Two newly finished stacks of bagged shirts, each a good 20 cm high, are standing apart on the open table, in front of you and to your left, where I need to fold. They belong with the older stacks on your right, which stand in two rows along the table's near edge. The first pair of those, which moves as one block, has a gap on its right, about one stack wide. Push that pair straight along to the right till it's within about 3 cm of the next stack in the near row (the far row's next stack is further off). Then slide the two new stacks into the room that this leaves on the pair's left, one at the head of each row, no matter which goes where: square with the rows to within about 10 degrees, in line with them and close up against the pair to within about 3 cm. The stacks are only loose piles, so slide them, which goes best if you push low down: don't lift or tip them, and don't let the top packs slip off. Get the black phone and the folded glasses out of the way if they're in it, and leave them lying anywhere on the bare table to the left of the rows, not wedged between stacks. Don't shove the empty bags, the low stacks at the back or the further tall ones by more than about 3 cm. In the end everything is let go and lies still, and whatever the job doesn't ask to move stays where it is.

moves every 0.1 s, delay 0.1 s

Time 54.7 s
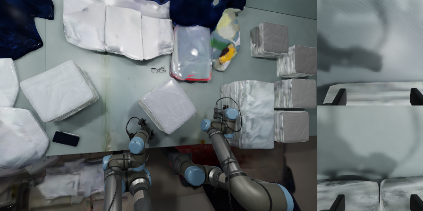C576 R700759235547588494512500599088 L539758223534593517448504586088

R524499500 L441496549491525505500
R525500500 L438497553495528501500
R525500500 L439499554498530499500
R525500500 L454500558501535497500
R524499500 L469500562502539496500
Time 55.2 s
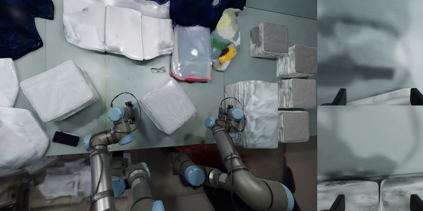C576 R710759235547588494512500599088 L513757247534594495490509599088

R524499500 L494500565501544495500
R524499500 L508500565500545494500
R525499500 L530498562499545493500
R525499499 L540497559500543492500
R522499499 L548499545500536492500
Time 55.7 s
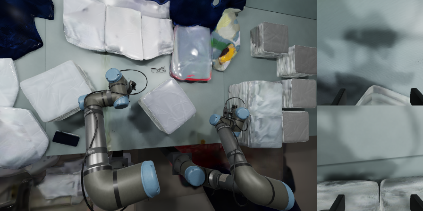C576 R720758235547588494512500599088 L518757275532591472556506582088

R520500500 L547502534500529492500
R516500500 L536507514499517495500
R516500500 L526509505500510496500
R510500499 L512507497500503499500
R506500499 L506503499
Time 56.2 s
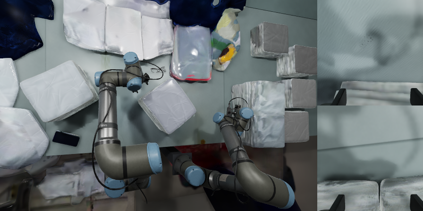C576 R726758235547588494512500599088 L533759283530588464577500563088

R502500499
R502499499
R502499499
R502500499
R502500499
R502500499
R494499499 L504500495
R486500499 L508501490
R477487499 L514500481
R475474500501500501500 L518498477500501500500
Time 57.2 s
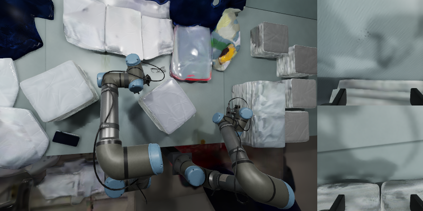C576 R722758235547588494512500599088 L536760280529588463577501563088

R477450499502500504500 L519498475
R480437497503499508500 L518499477
R486424496503499510500 L517499476500498499500
R490421494503499511500 L516498475500496499500
R498420494503499512500 L517498470500493499500
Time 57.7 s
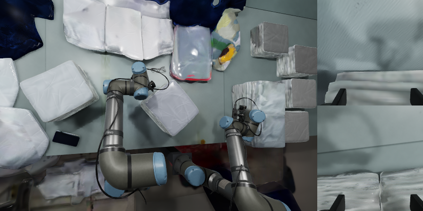C576 R714730234536593498511498599088 L543760269530588463577501564088

R503420494503499513500 L519498465500492500500
R516424494502500513500 L523499461500491500500
R526426493501500513500 L524498461501491500500
R539434493500501514500 L526498461501491500500
R544439493499501514500 L526498461500491500500
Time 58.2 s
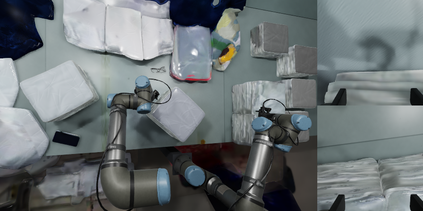C576 R721696231516599501511497599088 L552759253534588468567500574088

R542450495499501512500 L528499462500491500500
R536457495500500510500 L528499463500491499500
R525470497500500508500 L530499464500491499500
R518477497500500506500 L530498465500490499500
R508490499 L532499466500490500500
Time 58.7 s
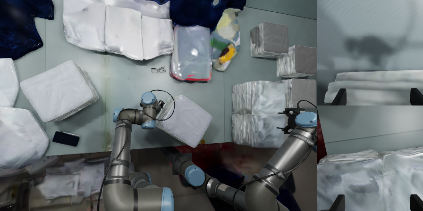C576 R735678229501600500512500599088 L565759236539588473556501583088

R505496499 L533498466500490500500
L535499468500491500500
L535498469500491500500
L532499473500492500500
L530499475500493499500
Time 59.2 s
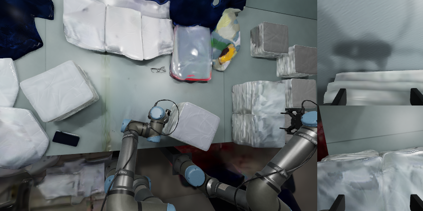C576 R736677229500600500512500599088 L580759222542588479543501590088

L523499482500494499500
L519499485500495499500
L510498493
L505499496
hold
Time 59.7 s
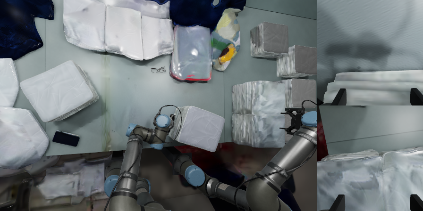C576 R736677229500600500512500599088 L587759217544588482537501593088

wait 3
L506498497
L512498493501498500500
L522499487500496500500
L528500484500495500500
L534501480500495500500
L537501478500494500500
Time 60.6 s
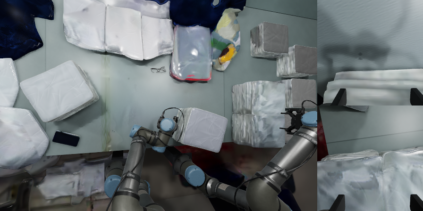C576 R737677229500600500512500599088 L596759212545588485532500595088

L538501478500493500500
L538501479499493500500
L539500481500493500500
L540500481500493500500
L541501482500493500500
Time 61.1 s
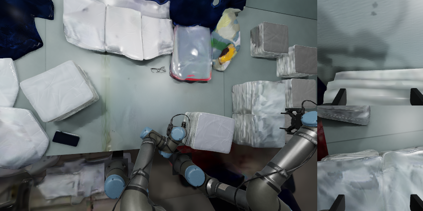C576 R737677229500600500512500599088 L613759202546588490522500598088

L541501482500494500500
L541501483500494501500
L541500484500494501500
L541501485500493500500
L542501486500493500500
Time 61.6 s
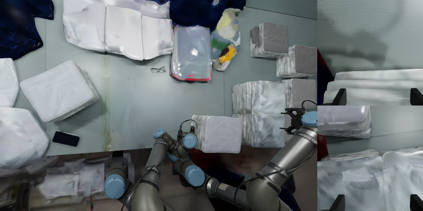C576 R737677229500600500512500599088 L632759195547588494512500599088

L538501488500494500500
L534500490500495500500
L525501493500496500500
L520501495500497500500
L514501497500498500500
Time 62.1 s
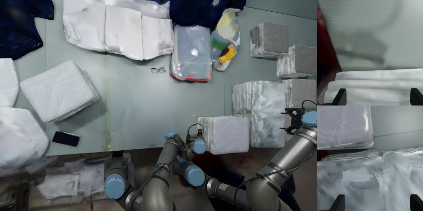C576 R737677229500600500512500599088 L646759190547588498504500600088

L512501497500498500500
L508501498
L504501500
hold
hold
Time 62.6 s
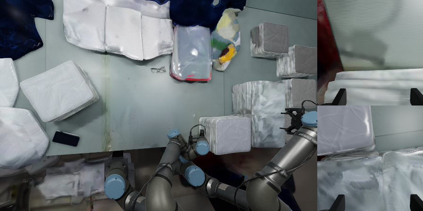C576 R737677229500600500512500599088 L649759189547588499503500600088

hold
L492501500
L484501500
L467499501
L457497502499499500500
L439493506498498501500
L431490509497497502500
